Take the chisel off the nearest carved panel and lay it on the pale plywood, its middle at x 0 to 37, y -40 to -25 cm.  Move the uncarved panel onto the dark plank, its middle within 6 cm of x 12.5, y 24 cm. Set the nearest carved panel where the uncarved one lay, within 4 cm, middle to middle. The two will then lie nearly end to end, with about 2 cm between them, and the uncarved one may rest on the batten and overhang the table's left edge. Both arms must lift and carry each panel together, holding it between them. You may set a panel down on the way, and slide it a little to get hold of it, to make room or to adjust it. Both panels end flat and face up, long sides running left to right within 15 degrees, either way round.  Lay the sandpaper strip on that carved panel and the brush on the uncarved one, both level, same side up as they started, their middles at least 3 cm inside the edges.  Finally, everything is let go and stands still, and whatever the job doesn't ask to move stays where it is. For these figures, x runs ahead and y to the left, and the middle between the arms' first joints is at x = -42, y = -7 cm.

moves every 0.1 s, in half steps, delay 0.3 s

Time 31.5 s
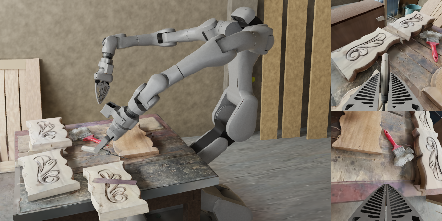C520 R411673763483589458410468469000e507604819 L429674620440576526538499592022e547563628

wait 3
L500500506
L502500513
L506500542
L509500565501498498490
L508496567
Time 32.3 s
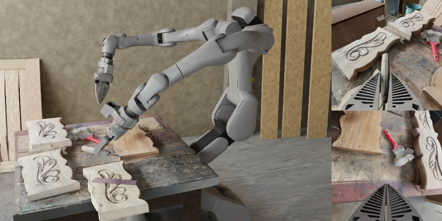C520 R411673763483589458410468469000e507604819 L429674621440576525538500592022e547562628

L506494566
L509496571502498501490e518488485
L511498578e519492483
L513506547
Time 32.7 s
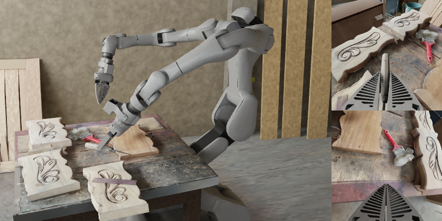C520 R411673763483589458410468469000e507604819 L431675631440577524537500593022e549559627

L514510550
L511506565
L512504581502498501490
L507500553
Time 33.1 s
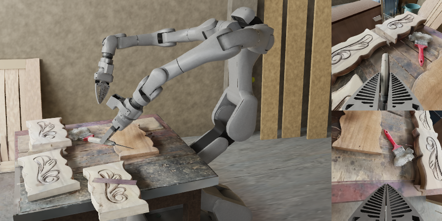C520 R411673763483589458410468469000e507604819 L432674644440576523536500593022e551557625

L506500555
L505498565
L509500584
L506502555e499512497
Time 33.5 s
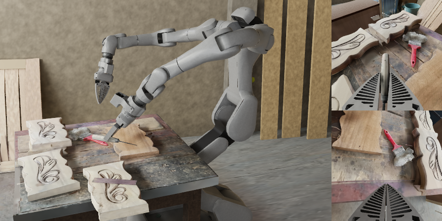C520 R411673763483589458410468469000e507604819 L434675654440576523535500594022e551556625

L508504556e497516497
L517516561501496498490
L519514579
L512508557
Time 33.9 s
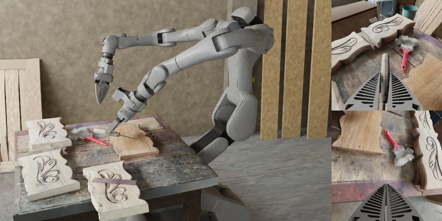C520 R411673763483589458410468469000e507604819 L434674667438575523535501594022e550556627

L510508556
L510506569
L512506585
L510506556503500499490e489522507
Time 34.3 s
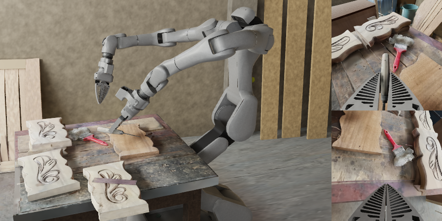C520 R411673763483589458410468469000e507604819 L437676678438576521533501594022e548558629

L510506556e490526505
L518518564
L520518581501498496490
L512508557
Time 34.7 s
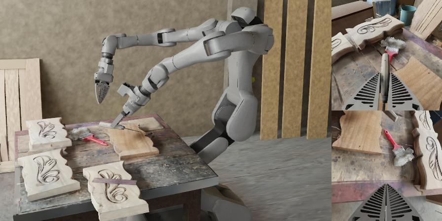C520 R411673763483589458410468469000e507604819 L437675689438575522533500594022e545560631

L512506557
L512506568
L515508584e480532527
L511508559e486528514
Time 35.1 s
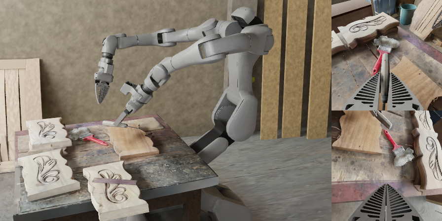C520 R411673763483589458410468469000e507604819 L439677701438576520532501595022e541563636

L517520553501500498490
L513514564
L512510581503498499490
L509508554
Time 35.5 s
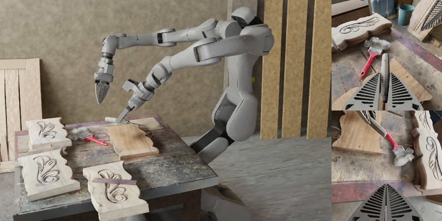C520 R411673763483589458410468469000e507604819 L441678713438576520532501595022e538567641

L509510552
L508512562
L513514579503498499490
L509512554e488524534
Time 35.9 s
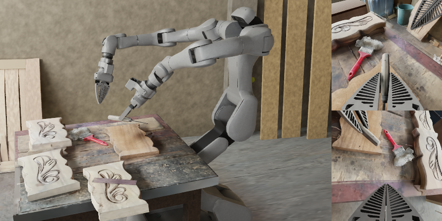C520 R411673763483589458410468469000e507604819 L443679724438576520531500595022e535569647

L510512556e490524535
L510516563500498500490
L514516579
L510510555503498499490
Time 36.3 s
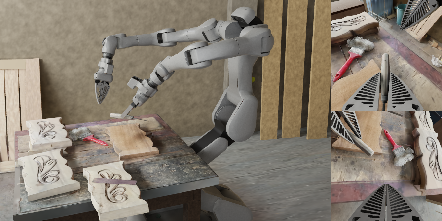C520 R411673763483589458410468469000e507604819 L444681736438576520530500595022e532573656

L511514553
L508520560
L512520563
L510530544e498512548
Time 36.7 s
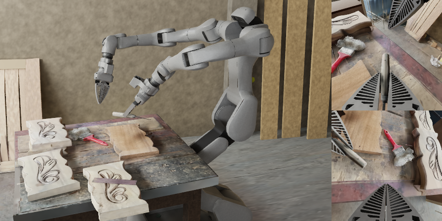C520 R411673763483589458410468469000e507604819 L446683747437576519529501596022e530577665

L507536528e499512538
L501528522
L501516515
L503518510
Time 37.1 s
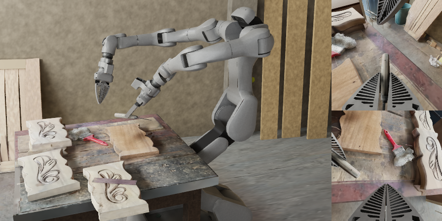C520 R411673763483589458410468469000e507604819 L447689756438576519530501596022e529580673

L501520509
L501520509
L502516507
L502514507
